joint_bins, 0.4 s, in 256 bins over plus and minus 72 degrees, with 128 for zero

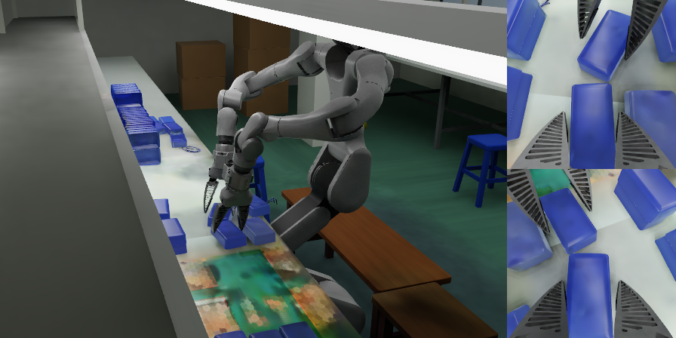R joints -34 -51 -67 -120 58 -72 3, 455 -51 34, 20 32 -93, 90 -42 5, 90. L joints 12 54 94 -116 -34 53 -34, 469 97 38, 12 -28 -95, -99 -9 -10, 87. Camera 941 1699 854, -31 -89 -34, -94 33 0

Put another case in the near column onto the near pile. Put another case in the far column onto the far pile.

131 127 123 130 131 132 126 161 130 128 128 129 128 127 130 159
